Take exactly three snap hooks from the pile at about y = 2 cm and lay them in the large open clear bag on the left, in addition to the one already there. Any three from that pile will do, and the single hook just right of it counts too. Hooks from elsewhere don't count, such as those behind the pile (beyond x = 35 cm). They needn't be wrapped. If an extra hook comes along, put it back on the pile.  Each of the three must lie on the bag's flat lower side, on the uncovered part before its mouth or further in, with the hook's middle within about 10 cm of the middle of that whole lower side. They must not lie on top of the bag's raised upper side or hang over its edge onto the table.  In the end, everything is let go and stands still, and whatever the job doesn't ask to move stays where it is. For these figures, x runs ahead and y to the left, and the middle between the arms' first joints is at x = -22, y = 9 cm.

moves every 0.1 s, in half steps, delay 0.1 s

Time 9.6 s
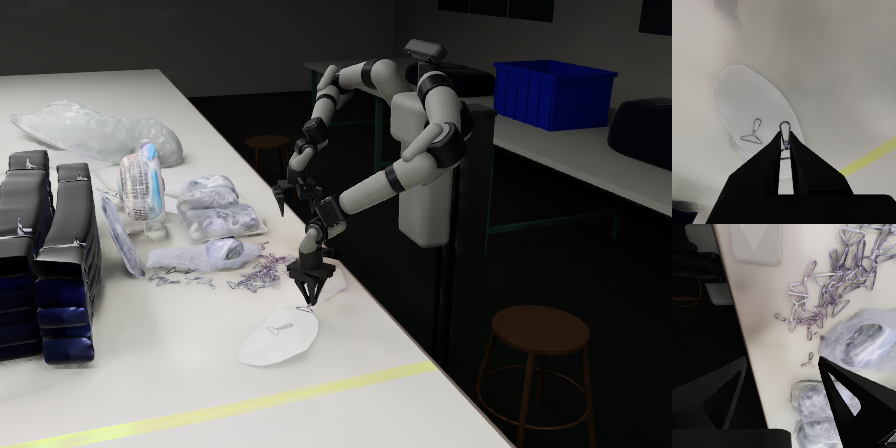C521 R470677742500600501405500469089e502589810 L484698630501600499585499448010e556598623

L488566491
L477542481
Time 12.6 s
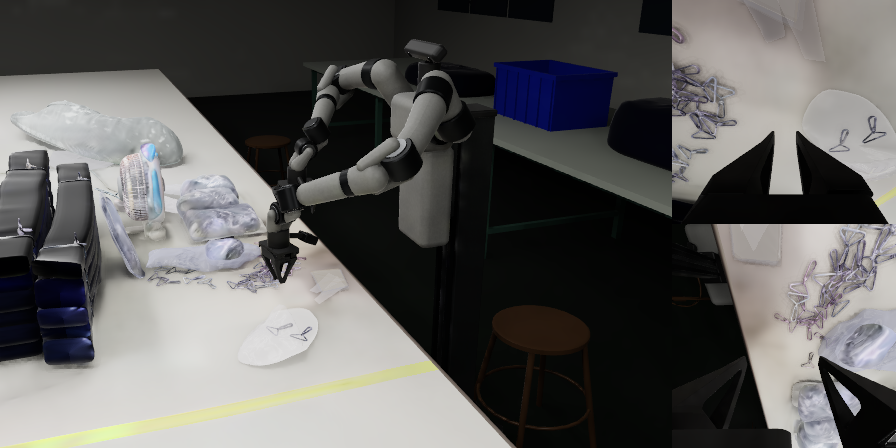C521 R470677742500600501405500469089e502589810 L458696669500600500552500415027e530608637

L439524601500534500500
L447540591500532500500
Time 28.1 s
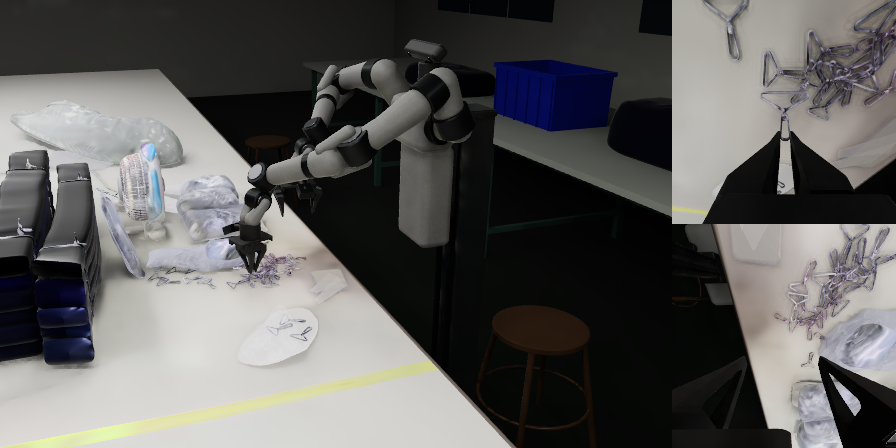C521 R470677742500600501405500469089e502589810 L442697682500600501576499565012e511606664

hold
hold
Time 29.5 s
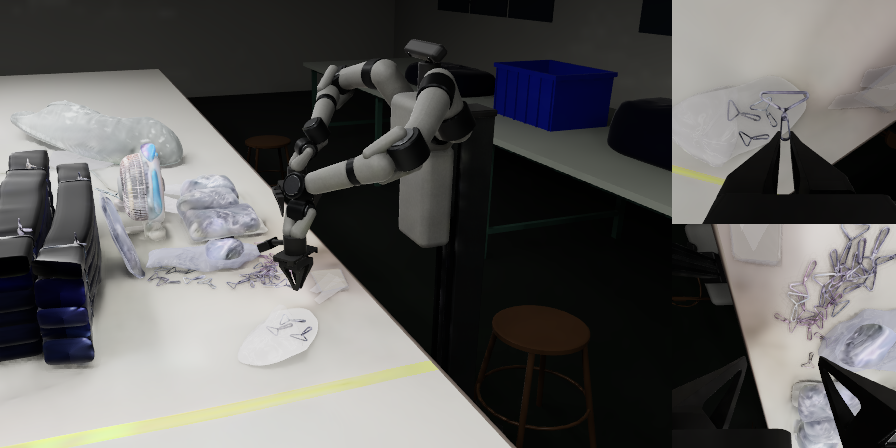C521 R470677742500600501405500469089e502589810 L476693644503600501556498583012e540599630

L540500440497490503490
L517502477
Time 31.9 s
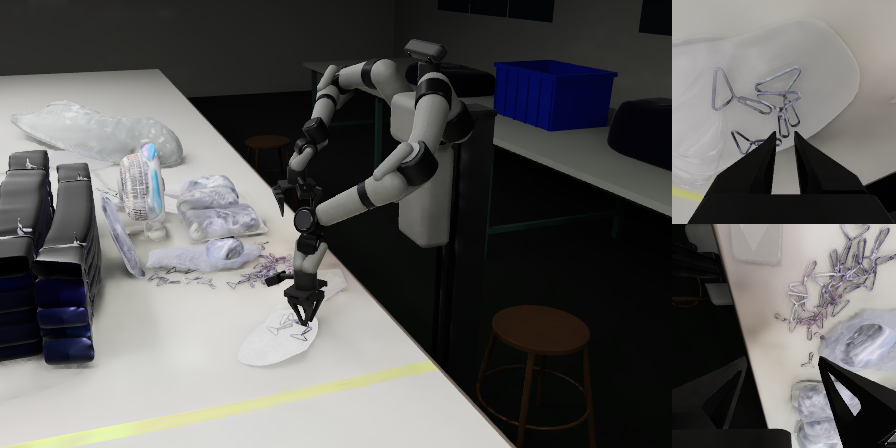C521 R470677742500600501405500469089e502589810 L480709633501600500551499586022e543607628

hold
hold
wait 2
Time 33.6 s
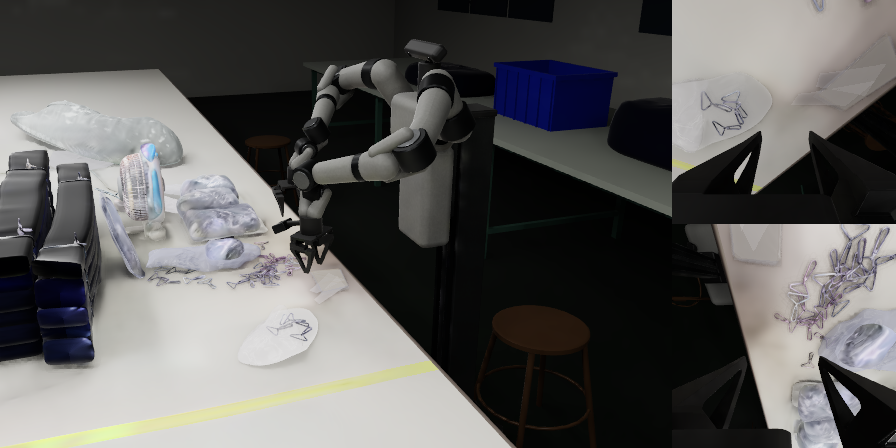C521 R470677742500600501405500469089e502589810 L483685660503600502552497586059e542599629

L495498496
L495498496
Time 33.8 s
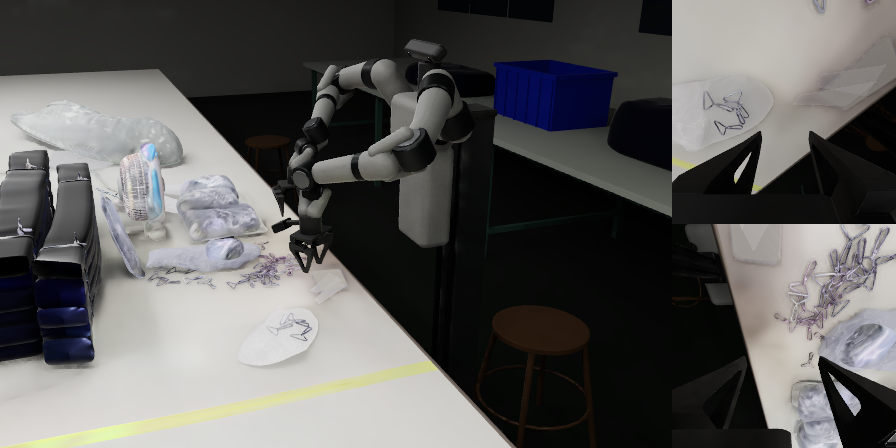C521 R470677742500600501405500469089e502589810 L483685660502600502552497586059e541599629

L495498496
L497498497
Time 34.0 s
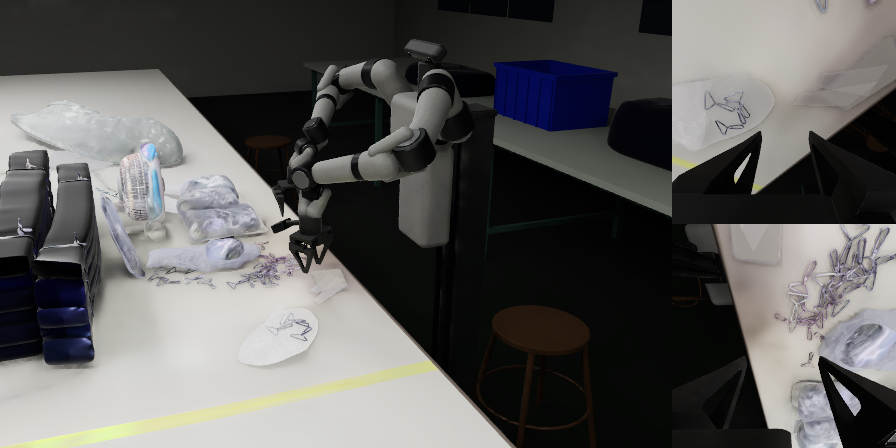C521 R470677742500600501405500469089e502589810 L483684660502600501552498586059e541599629

hold
hold
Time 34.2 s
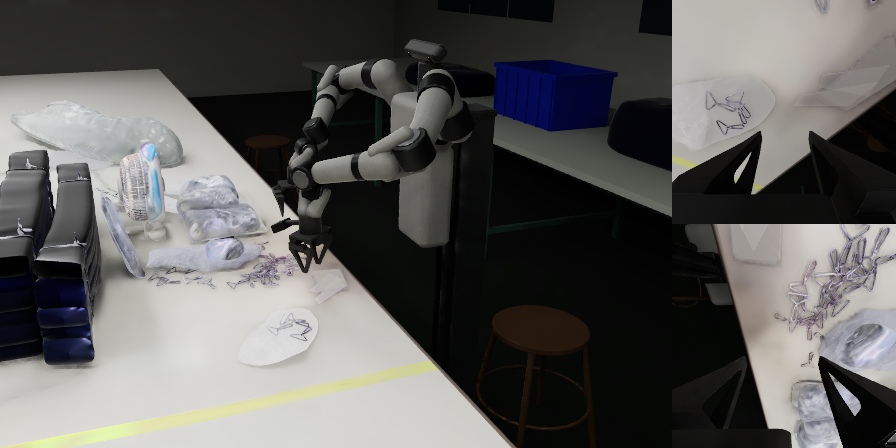C521 R470677742500600501405500469089e502589810 L483684660502600501552498586059e541599629

hold
hold
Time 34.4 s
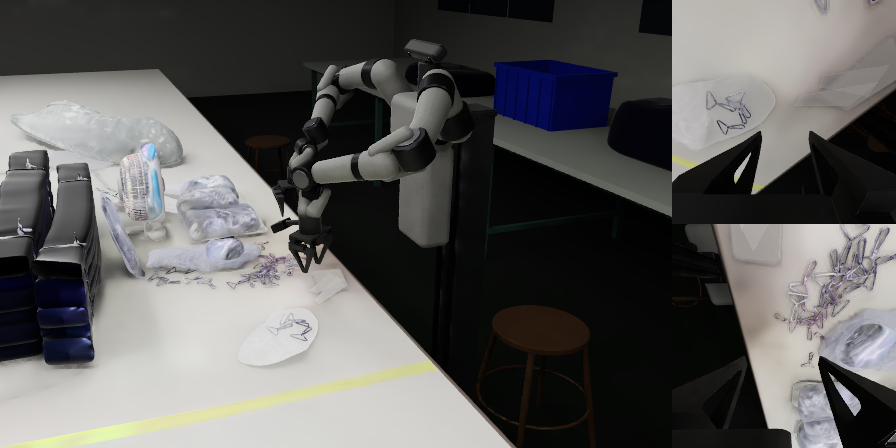C521 R470677742500600501405500469089e502589810 L483684660502600501552499586059e541599629

hold
hold
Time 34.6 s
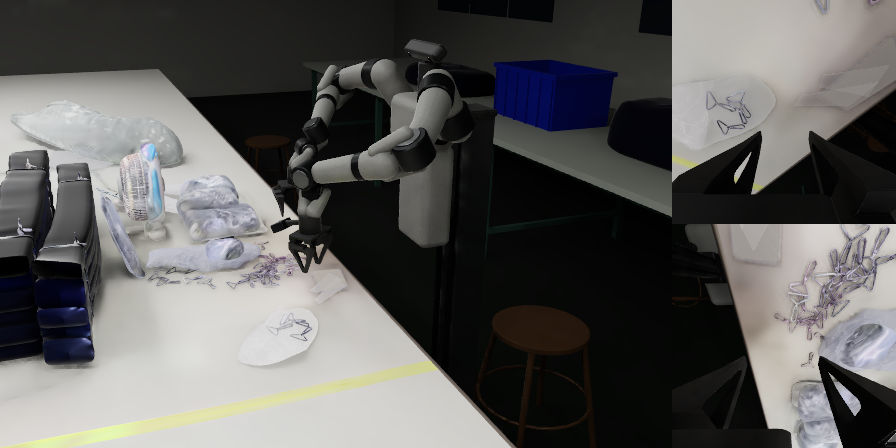C521 R470677742500600501405500469089e502589810 L483684660502600501552499586059e541599629

hold
hold
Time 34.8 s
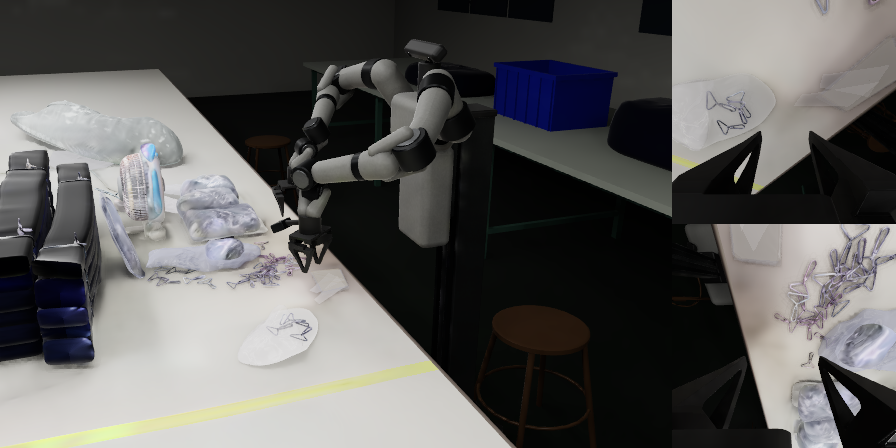C521 R470677742500600501405500469089e502589810 L483684660502600501552499586059e541599629

hold
hold
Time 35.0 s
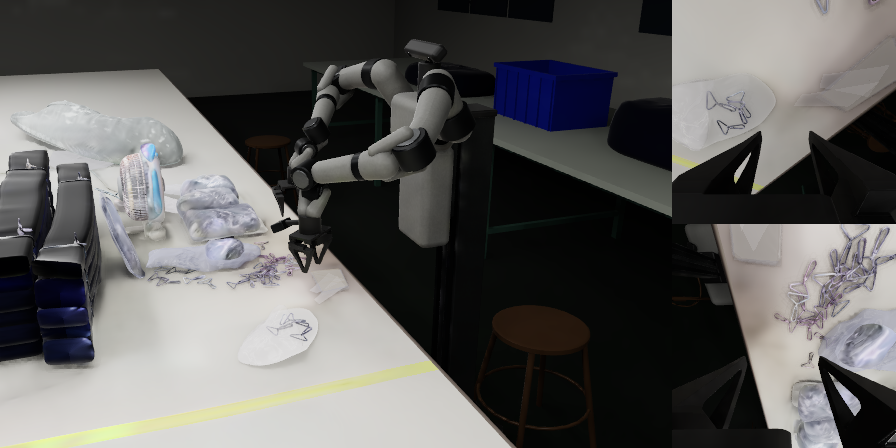C521 R470677742500600501405500469089e502589810 L483684660502600501552499586059e541599629

hold
hold
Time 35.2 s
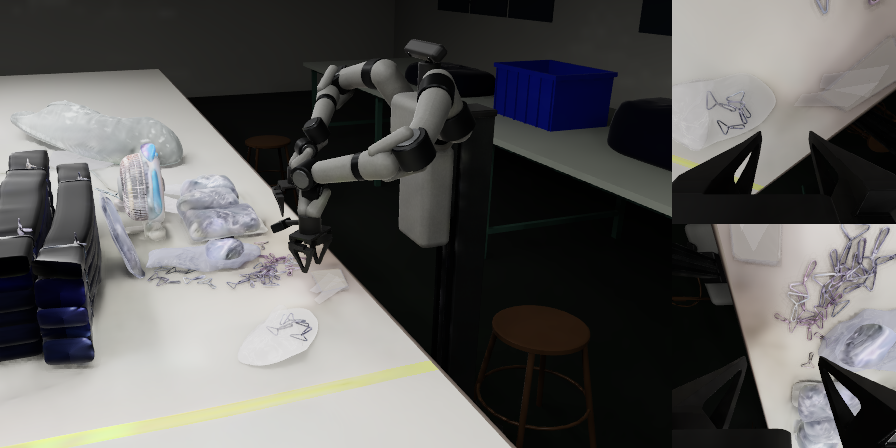C521 R470677742500600501405500469089e502589810 L483684660502600501552499586059e541599629

done
